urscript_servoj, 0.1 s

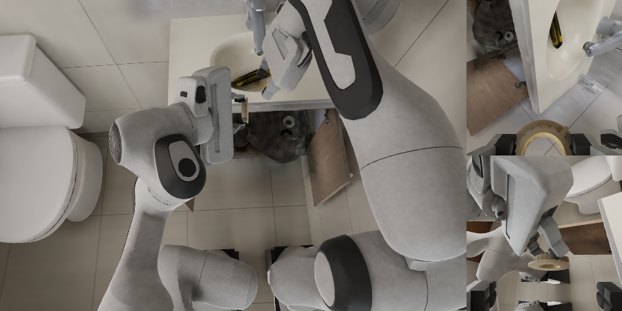R joints 14 -14 -12 -103 32 64 -27, 374 -15 665, -46 50 -74, 86 2 -52, 78. L joints -17 -58 13 -158 -48 131 -8, 344 38 604, 43 -75 -50, 75 -1 67, 40. Camera 29 56 1199, 33 0 -94, -5 -100 -2
servoj([0.2395, -0.2415, -0.2085, -1.8050, 0.5617, 1.1203, -0.4705]) # right
rq_move(0) # right
servoj([-0.2904, -1.0195, 0.2260, -2.7539, -0.8318, 2.2798, -0.1482]) # left
rq_move(125) # left

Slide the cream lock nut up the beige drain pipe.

servoj([-0.2730, -1.0273, 0.2165, -2.7371, -0.8127, 2.2557, -0.1886]) # left
rq_move(144) # left
